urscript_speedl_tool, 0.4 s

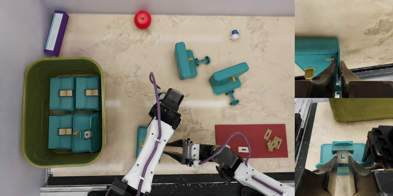R 91 750 -96, -99 12 7, 7 1 100, 22. L 86 807 -39, 9 99 -9, 99 -9 -6, 3. Camera 870, 4 99 12, 100 -4 0

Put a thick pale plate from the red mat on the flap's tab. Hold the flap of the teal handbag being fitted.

speedl(in_tool([-0.004, -0.008, 0.017, -0.01, 0.00, 0.08]), a=5) # right
rq_move(255) # right
speedl(in_tool([0.001, -0.002, 0.000, 0.00, 0.00, 0.00]), a=5) # left
rq_move(255) # left
